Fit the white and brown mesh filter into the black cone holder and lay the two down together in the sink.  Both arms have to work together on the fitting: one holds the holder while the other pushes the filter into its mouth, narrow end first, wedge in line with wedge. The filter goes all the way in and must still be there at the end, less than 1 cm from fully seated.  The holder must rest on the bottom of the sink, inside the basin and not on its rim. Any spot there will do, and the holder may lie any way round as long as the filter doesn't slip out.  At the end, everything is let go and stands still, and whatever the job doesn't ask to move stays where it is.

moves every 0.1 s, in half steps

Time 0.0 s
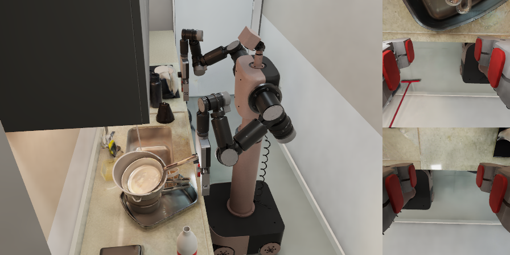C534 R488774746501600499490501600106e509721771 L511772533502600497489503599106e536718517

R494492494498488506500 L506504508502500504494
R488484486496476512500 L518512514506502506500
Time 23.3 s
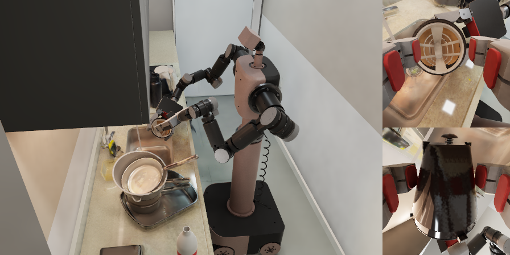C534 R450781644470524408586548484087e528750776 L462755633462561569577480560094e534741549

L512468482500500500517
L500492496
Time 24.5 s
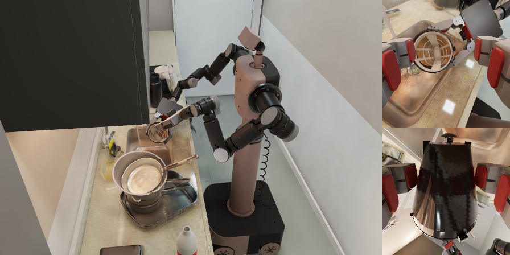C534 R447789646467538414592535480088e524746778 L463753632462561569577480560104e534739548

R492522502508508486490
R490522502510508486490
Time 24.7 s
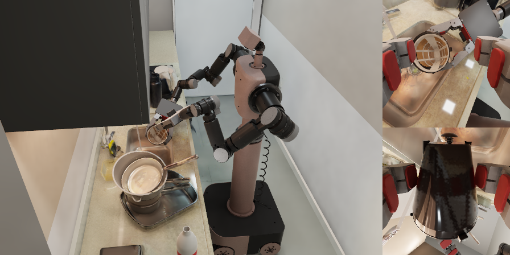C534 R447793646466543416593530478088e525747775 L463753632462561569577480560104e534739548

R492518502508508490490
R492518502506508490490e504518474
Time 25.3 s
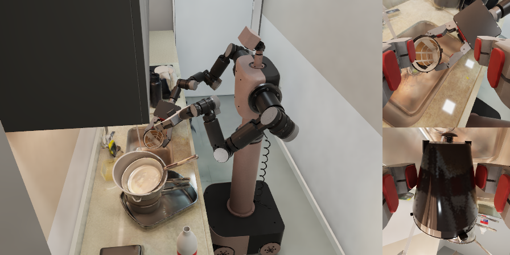C534 R444800648465555425594519471088e524750767 L463753632462561569577480560104e534739548

R492522502510510488490
R490520502508510488490
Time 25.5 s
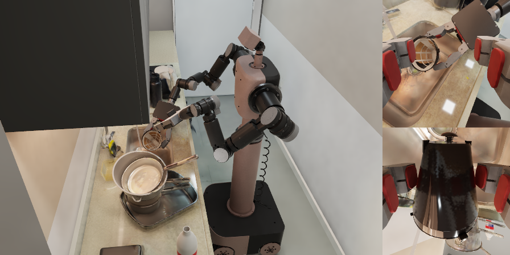C534 R443802648464560428593516467088e522750764 L463753632462561569577480560104e534739548

R494516500506508490490
R492518502508508490490e494502468
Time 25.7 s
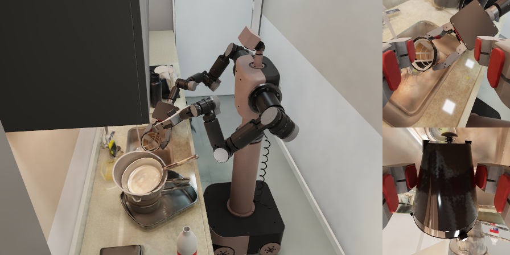C534 R442805649465564431593513465088e521749762 L463753632462561569577480560104e534739548

R492522502508510488490
R490522502508512488490
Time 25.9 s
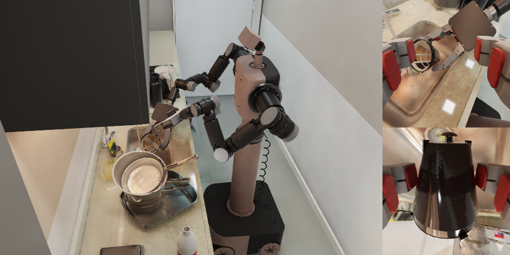C534 R442807649465566434592511462088e521749758 L463753632462561569577480560104e534739548

R492516502508508490490
R492516500506510490490
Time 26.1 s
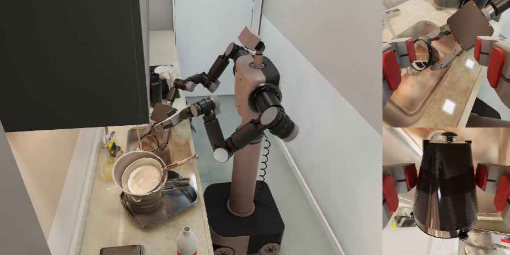C534 R440809650465571438590508458089e519748755 L463753632462561569577480560104e534739548

R492522502508512488490
R492524502510512488490
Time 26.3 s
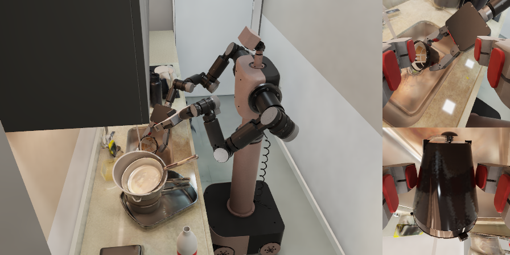C534 R440811650466573441589505455089e518747752 L463753632462561569577480560104e534739548

R492514500508508492490
R494514500506508492490
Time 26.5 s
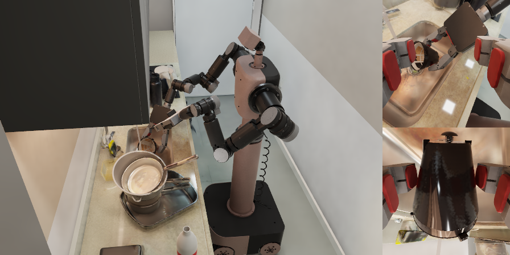C534 R438814650466577446587503451089e516745747 L463753632462561569577480560104e534739548

R490520502508512488490e493486456
R490524502510514488490e491480448
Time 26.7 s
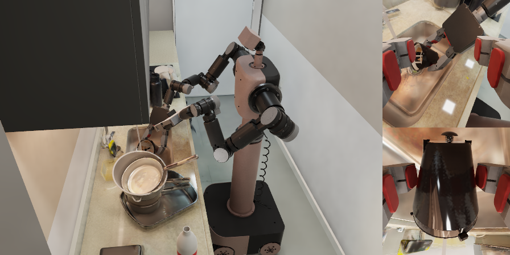C534 R438817651468581451585501447089e515743743 L463753632462561569577480560104e534739548

R494514498506510492490
R494514500508508492490
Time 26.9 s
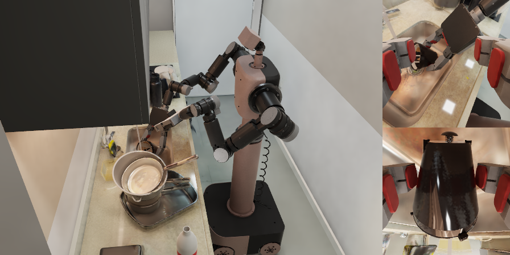C534 R437818651468582453583501444089e514741740 L463753632462561569577480560104e534739548

R492522504510512490490
R492520502508512490490
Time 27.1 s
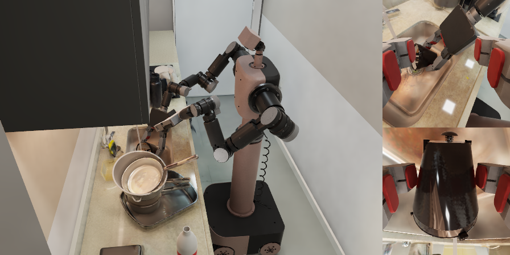C534 R436820652469585458580499440089e513738735 L463753632462561569577480560104e534739548

R494516500506510492490
R496514498504504496490
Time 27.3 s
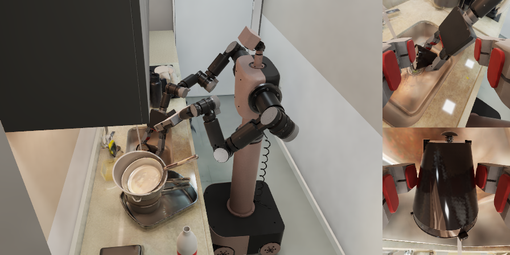C534 R436823653471588462578499437089e512734731 L463753632462561569577480560104e534739548

R498514498
R498514500
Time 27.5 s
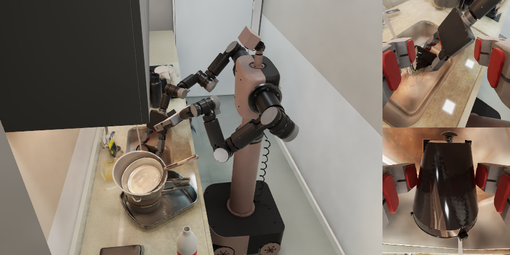C534 R435825652471588463578499437089e512733729 L463753632462561569577480560104e534739548

R498514498
R500514498
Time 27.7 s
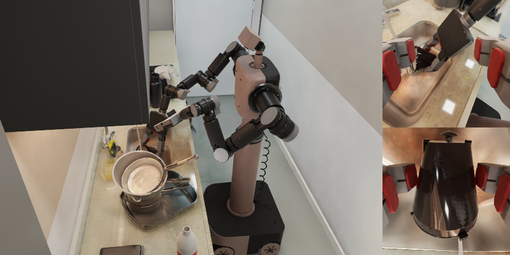C534 R435826652471588463578499437089e512733729 L463753632462561569577480560104e534739548

R500510498
R498510500
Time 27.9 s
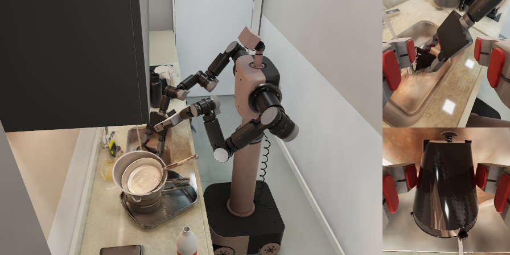C534 R435827652471588463578499437089e512733728 L463753632462561569577480560104e534739548

R498510500
R500508500
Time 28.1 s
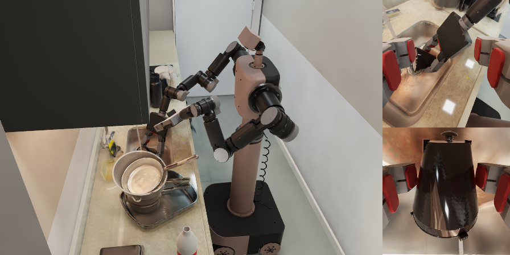C534 R435828652471588463578499437089e513733728 L463753632462561569577480560104e534739548

R500506498
R500506500
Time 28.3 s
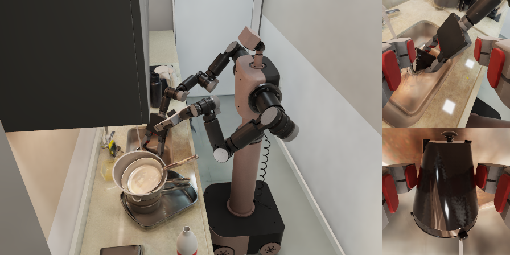C534 R435829652471588463578499437089e513733727 L463753632462561569577480560104e534739548

R500504500
R500506500
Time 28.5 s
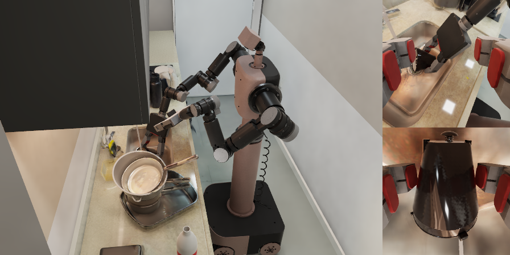C534 R435829652471588463578499437089e513733727 L463753632462561569577480560104e534739548

R500506500
R500504500
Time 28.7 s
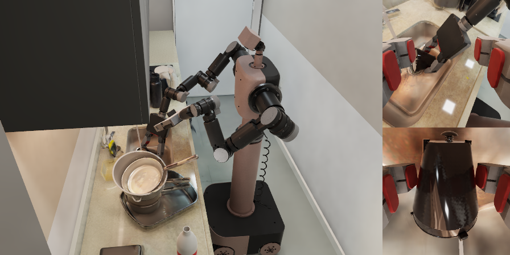C534 R435830652471588463578499437089e513733727 L463753632462561569577480560104e534739548

R498504500
R498504498
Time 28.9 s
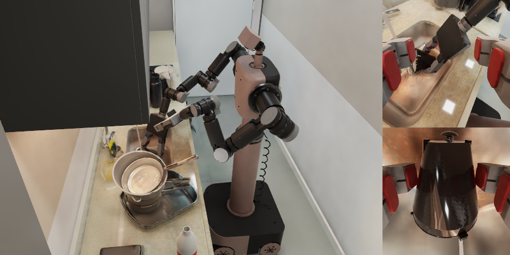C534 R435830652471588463578499437089e513733727 L463753632462561569577480560104e534739548

R500504500
R500504500
